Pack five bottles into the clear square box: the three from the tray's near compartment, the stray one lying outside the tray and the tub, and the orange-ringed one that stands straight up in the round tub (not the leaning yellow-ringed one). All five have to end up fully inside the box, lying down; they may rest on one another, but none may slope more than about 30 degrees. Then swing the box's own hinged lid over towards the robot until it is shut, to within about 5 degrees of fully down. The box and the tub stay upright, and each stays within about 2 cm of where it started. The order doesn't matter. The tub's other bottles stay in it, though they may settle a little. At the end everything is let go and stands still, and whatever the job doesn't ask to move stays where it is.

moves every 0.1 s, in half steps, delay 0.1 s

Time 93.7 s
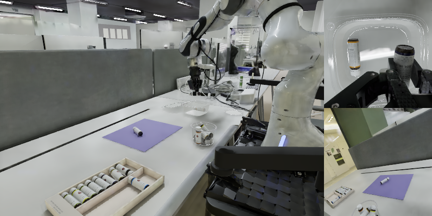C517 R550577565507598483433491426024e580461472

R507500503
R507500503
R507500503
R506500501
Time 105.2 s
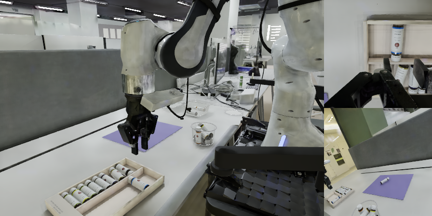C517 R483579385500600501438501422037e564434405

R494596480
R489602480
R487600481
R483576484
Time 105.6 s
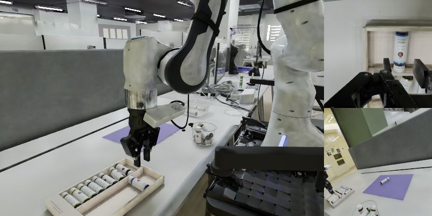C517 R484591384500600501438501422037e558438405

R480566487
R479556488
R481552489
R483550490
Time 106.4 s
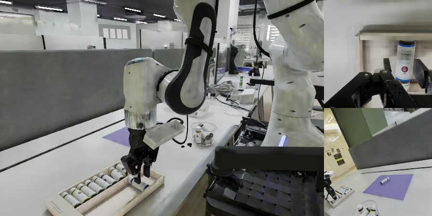C517 R483602383500600500438501422037e549445404

R484538491
R484532491
R486528492
R486522492
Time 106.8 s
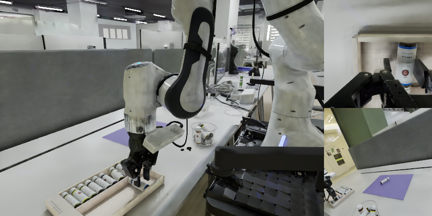C517 R483604383500600500438500422037e547447403

R488520493
R488518493
R488518493
R490516493
R492514494
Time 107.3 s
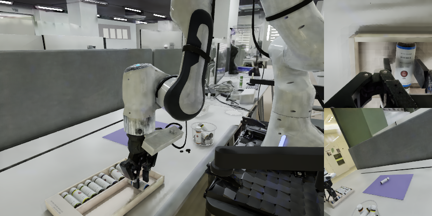C517 R482606382500600500438500422037e545448403

R495508498
hold
hold
R502496501
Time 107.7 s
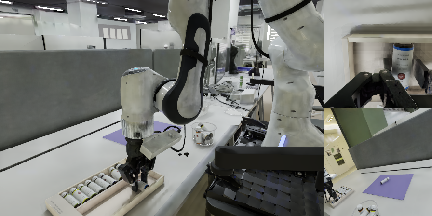C517 R481607382500600500438500422037e544449402

R502496501
R502496501
R502496501
R502496501
R502496501
R502496501
R502496501
R502496501500500500463
R502496501500500500463
R504496502500500500467
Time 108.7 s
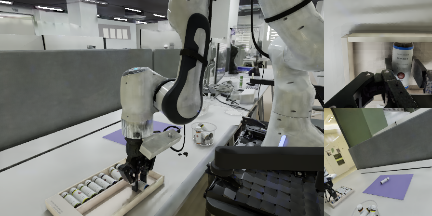C517 R481607382500600500438500422024e544449402

R504496502500500500477
R504496502500500500477
R504496502500500500477
R504496502
R504498502
hold
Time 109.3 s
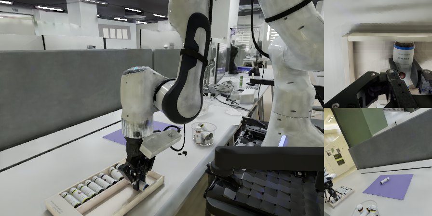C517 R481607382500600500438500422023e545449402

hold
R500460500
R500420500
R503384503
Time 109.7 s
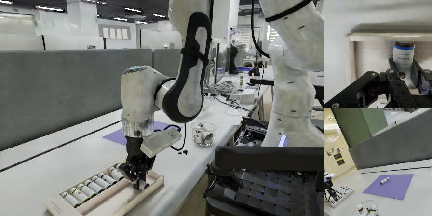C517 R481602382499600500438500422023e549445403

R509360509
R519358530
R531364549
R532408541
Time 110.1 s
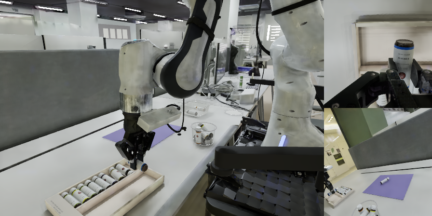C517 R480585385498600501436500423023e559438405

R526448525497496497490
R519480506495496496490
R514500493496496494490
R506504492496496494490
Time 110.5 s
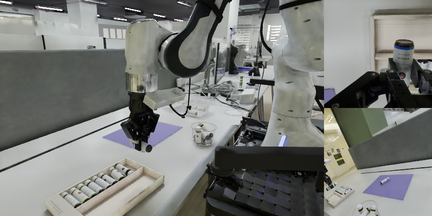C517 R483578389498600502437500423023e568433405

R501502492495496496490
R498502495495498496490
R495500496
R495500498
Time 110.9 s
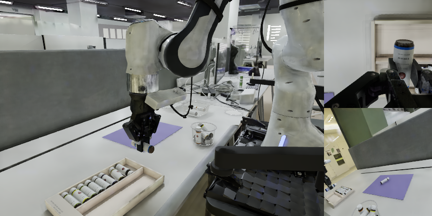C517 R485578388500600500437500422023e568433405

R493500497
R493502497
R495504498
R496504498
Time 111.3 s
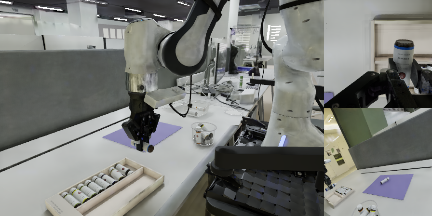C517 R484577388500600500438500422023e568433405

R498504499
hold
hold
hold
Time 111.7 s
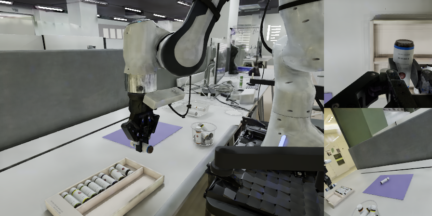C517 R484578388500600500438500422023e567433406

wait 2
R497500507e499500502
R488498527e497502507
R475498557e490504517
R460498596e483508529
R449498635e475512541
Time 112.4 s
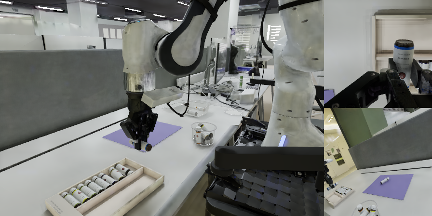C517 R481577393500600500437500422023e566433408

R443500674498500499490e469518554
R443502707e466522566
R452504737e466526577
R467504763497500501490e470530587
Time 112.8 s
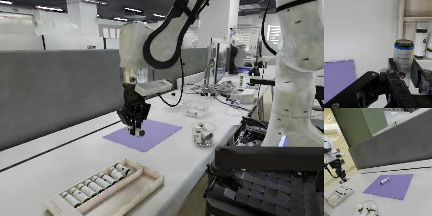C517 R473576428500600499436499423023e564436418

R489506786e477532597
R498506702e482526571
R517506713e489528574
R541506728e497530582
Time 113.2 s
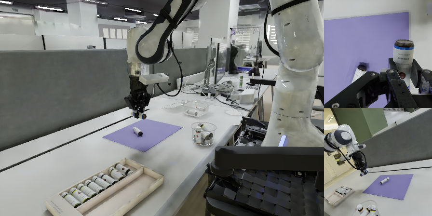C517 R475576466499600499436499423023e563439431

R574504773500498500490e506534595
R563504714e506528575
R588506725e515532581
R611508724e522534584
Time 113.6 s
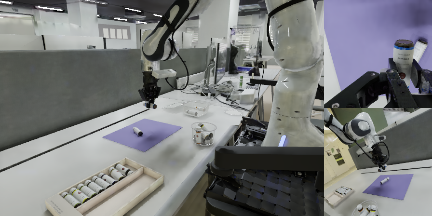C517 R487576500499600499435499424023e565442442

R648506745e534538592
R615506684e526532570
R635508680e533532569
R645510667e536534566
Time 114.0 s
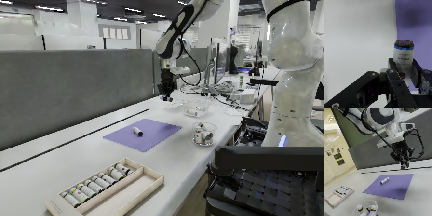C517 R509576532499600499435498424023e571446453

R669508671e544536568
R686506668503498499490e551536567
R681508646e550534559
R653508614e544530548
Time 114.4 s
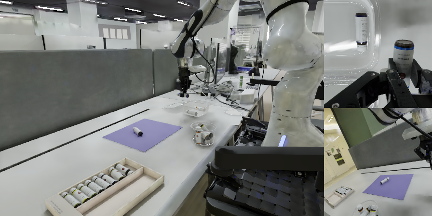C517 R537576557499600499435499424023e578450462

R613508581e530526535
R567506551e515520524
R527504527e503512512
R502504514
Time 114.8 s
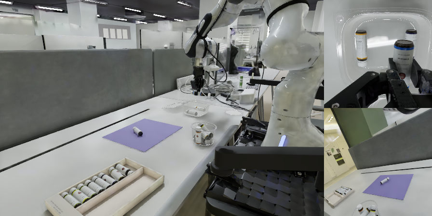C517 R553576566499600499435499424023e584453466

R493502506
R494502504
R494502504
R494504504
R496504505
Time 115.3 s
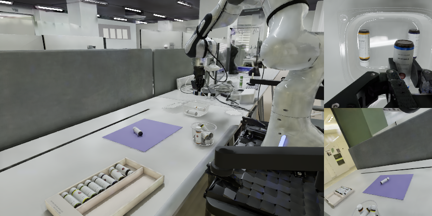C517 R553576567499600499436499423023e584453467

R498504504
R503502503
R505500502
R505500502
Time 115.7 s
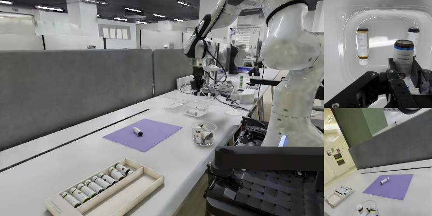C517 R552577567499600499436499423024e583454467

hold
hold
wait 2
R499530502
R500558504
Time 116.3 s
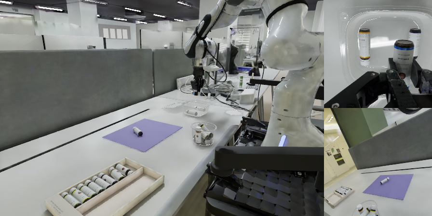C517 R553577567500600499436499423024e583455468

R500572509
R501590513
R499590517
R499584517
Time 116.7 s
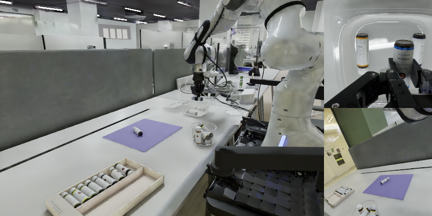C517 R553590567500600498436499423024e582460472

R497558516
R495546515
R496538514
R496534514
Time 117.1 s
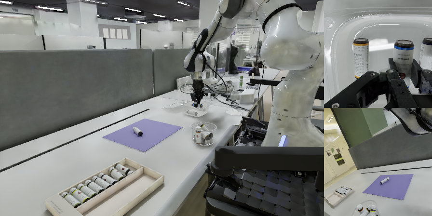C517 R553597567500600498436499423024e581465475

R495532511
R496530509
R496526509
R496524509
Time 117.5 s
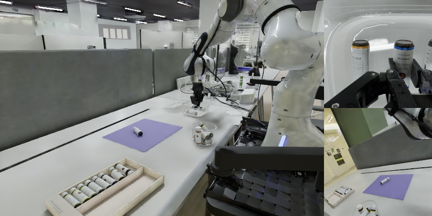C517 R553602568501600498436499423024e580467476

R496522509
R496522509
R497516507
R497512507
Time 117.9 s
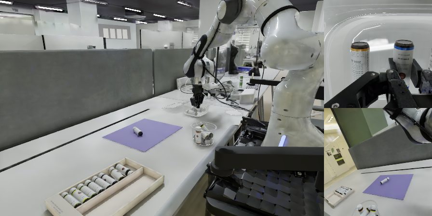C517 R553604568501600498436499423024e580469477

R497506507
R497502507
R497502507
R498502505
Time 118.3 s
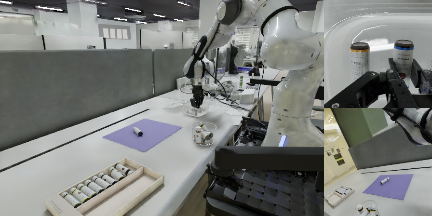C517 R553605568500600499436499423024e580470477

R497502503
hold
hold
hold
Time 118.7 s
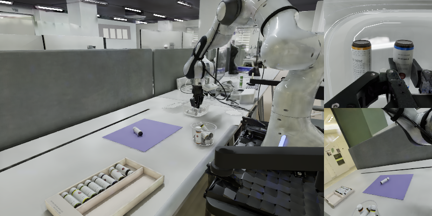C517 R553605569500600500436500423024e580470478

hold
hold
R499500497500498500514
R499500497500498500513
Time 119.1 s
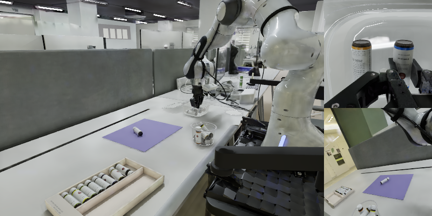C517 R553605569500600500436500423024e580470478

R499500497500498500513
R499500497500500500505
hold
hold
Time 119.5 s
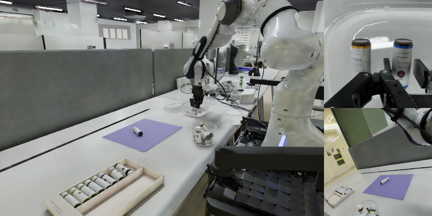C517 R553605569500600500437500423036e580469477

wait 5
R502458496
R498420495
R497384488
R497360477
R497352463
R497352457495500498500
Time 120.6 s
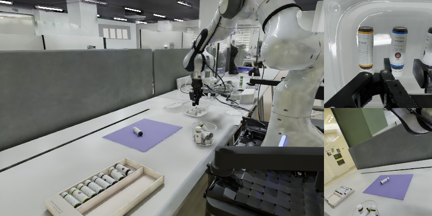C517 R551589571498600502437501422036e581462473

R501396459495502496500
R505438465495502496500
R507476470495502496500
R506496476493504495500
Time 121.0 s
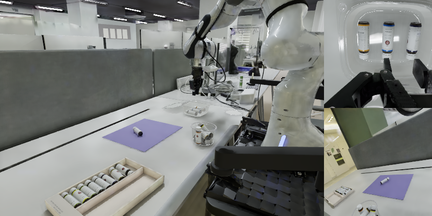C517 R550576568498600502438500422036e583454467

R505502483495504496500
R503498488495504496500
R503494493
R502492496
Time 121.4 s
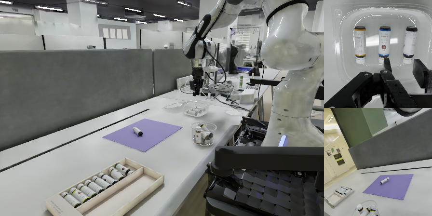C517 R550577565499600500437499423036e583453466

R504492500
R505492502
R505496504
R503498503
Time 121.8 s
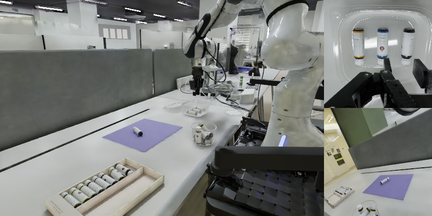C517 R551576565500600500436500423036e582453466

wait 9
R490502498e496502500
R463504486500502500500e487500494
R421504465500506500500e471498487
R376504439500512500500e454494475
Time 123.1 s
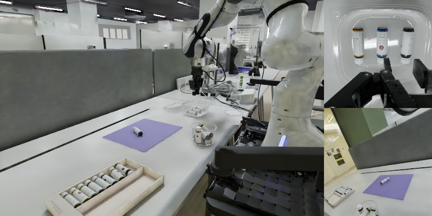C517 R547576564500600500435500424036e580452465

R337506408500516500500e440490463
R312506377500518500500e432486450
R300506350502522501500e429480438
R300504328502524501500e431476428
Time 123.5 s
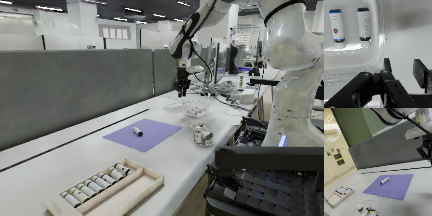C517 R519577549501600498429499429036e570452460

R310500311504526502500e437472420
R326498300504526502500e446470415
R349498298504526502500e455470414
R373498304505524502500e465470417
